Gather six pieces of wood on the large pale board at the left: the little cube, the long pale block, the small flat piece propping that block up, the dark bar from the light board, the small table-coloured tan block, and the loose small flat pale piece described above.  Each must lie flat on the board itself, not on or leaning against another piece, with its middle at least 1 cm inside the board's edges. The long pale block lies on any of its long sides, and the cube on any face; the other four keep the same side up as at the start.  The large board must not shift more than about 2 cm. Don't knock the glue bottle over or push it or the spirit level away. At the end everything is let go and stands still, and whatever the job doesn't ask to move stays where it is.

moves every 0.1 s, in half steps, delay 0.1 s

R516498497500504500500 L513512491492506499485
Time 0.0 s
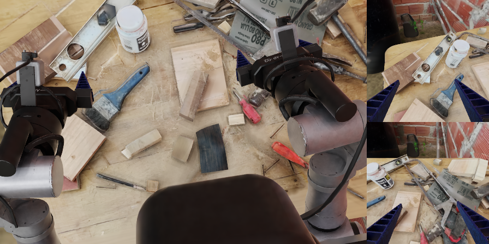C578 R541722342473557578595502531104e567718240 L435722326500557582600501499103e438719219

R532498497500508500500 L525522482486510501485
R561496493500516500500e549494486 L551540468465526505483e439480535
R579494490500524498500e562492483 L574558454447540508491e421468566
R587494491500530496500 L572558451443548516487
R583492490502532498500 L572556453442552518491
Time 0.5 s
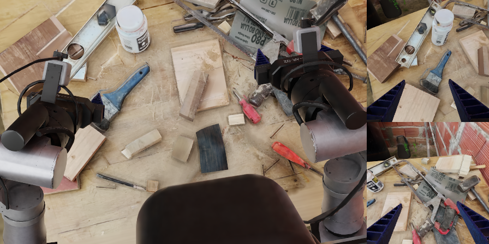C578 R554721341485557581598502517104e575717237 L447732317513579560597501477080e428714229

R583492488502532500500e535492485 L570556455446556524487e425420606
R583494486500532500500e549488490 L564560453449556530491
R581494488500528496500 L568570449457560535487
R577494490500524498500 L576576446463564535491e541452591
R559494493500516500500e535488495 L568576449474552526495e545474562
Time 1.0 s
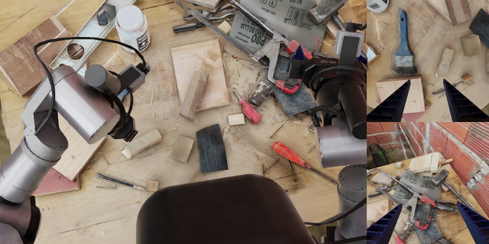C578 R573719339506556582600501492104e580716234 L464746306512598515576501435062e419700252

R541496495500510500500e541486495 L557572462487540517500
R520500496 L534556477493524509500
R506500498 L517538489498512504500
L502518498e491484511
L504506496e489482511
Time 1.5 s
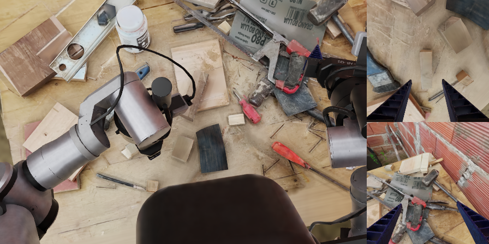C578 R582718337513556582599501484104e586714233 L476762297500600500552500415058e428697260

L496498504
hold
hold
L498508500
L498518500
L494534498500502500500
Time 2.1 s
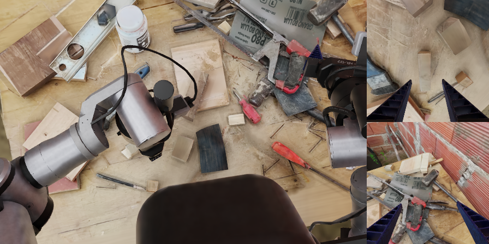C578 R582718337513556582599501484104e586714233 L477763297500600500551500414058e427695262

L494548496e492492503
L496546496e493488508
L494534502
L498522500
L500516498
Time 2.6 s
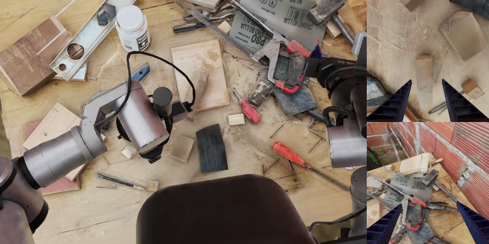C578 R582718337513556582599501484104e586714233 L476773297500600500551500414058e426695262

L502510498500500500460
L502504498500500500460
L502502498498500500460
L502502498498500500475
L502500498500500500484
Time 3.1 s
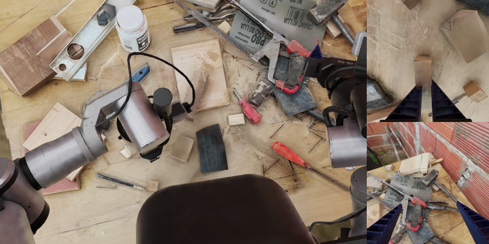C578 R582718337513556582599501484104e586714233 L475774297499600500551500414017e426695261

L502500498500500500484
L502500498500502500484
hold
hold
hold
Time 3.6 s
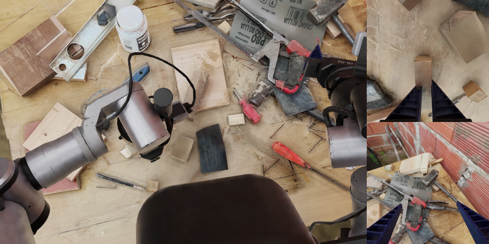C578 R582718337513556582599501484104e586714233 L476774297500600500551500414017e426695262

hold
L500486500
L500472500
L492436505502496498490
L483408511502494498490
L438414523509482491490e422444496
L395436532513468485490e387440463
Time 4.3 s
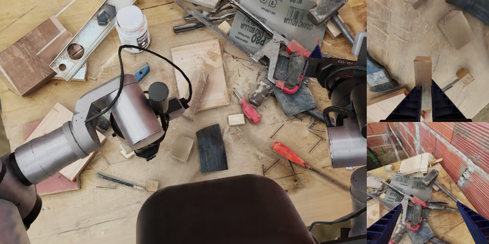C578 R582718337513556582599501484104e586714233 L473761297501600500554499416017e421691261

L363468533515460487490
L369492530515458483490
L380502523511464487490
L396502520509472493490
L431502515506484494490
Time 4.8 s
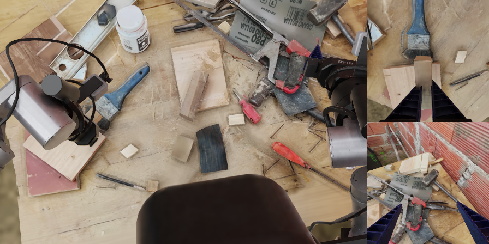C578 R582718337513556582599501484104e586714233 L442756304511598514577500437017e397681246

L453500510504490498490
L479498506
L492498503
hold
L498498502
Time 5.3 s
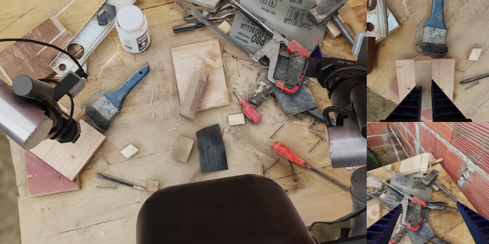C578 R582718337513556582599501484104e586714233 L434756306512598517581500442017e394679241

L498498504
L498498504
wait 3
L498506500
L498514500
L498534498
L502548496
L503548492
L502538494
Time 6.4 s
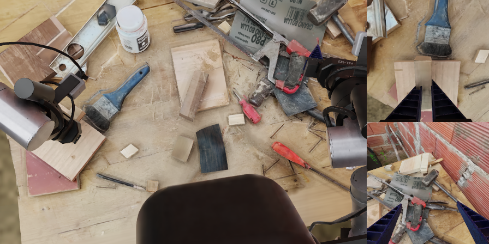C578 R582718337513556582599501484104e586714233 L433761306512598518581501442017e395681241

L502526496
L502518496
L502512498498502500523
L502508496498502500523
L502504498500500500519
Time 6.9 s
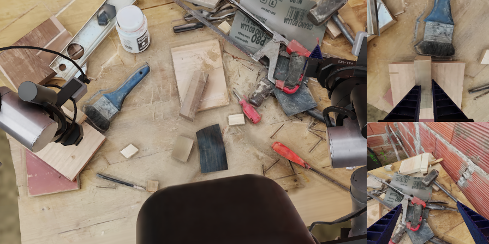C578 R582718337513556582599501484104e586714233 L433767306511598517581501442028e396684241

L504502498
L502502498
L502502496
hold
hold
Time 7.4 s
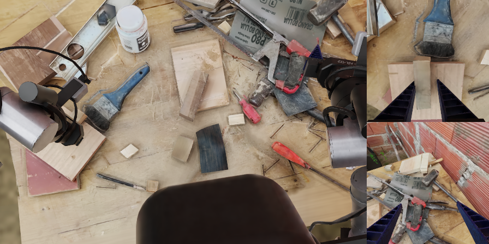C578 R582718337513556582599501484104e586714233 L433767306512598517581501442039e396684241

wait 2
L500484500
L500468500
L523438512
L549418520502496498500
L594442531504492496525
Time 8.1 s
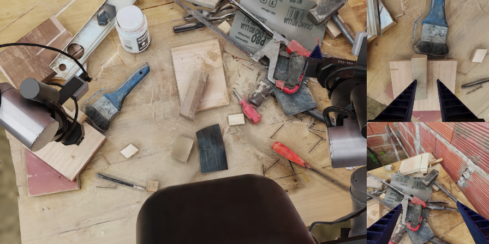C578 R582718337513556582599501484104e586714233 L436760305511598516582500443039e397682243

L624478536504490498525
L638498533502488498514
L632500534504486498500
L630502534504484498500e602536560
L630504534502484498500e612528555
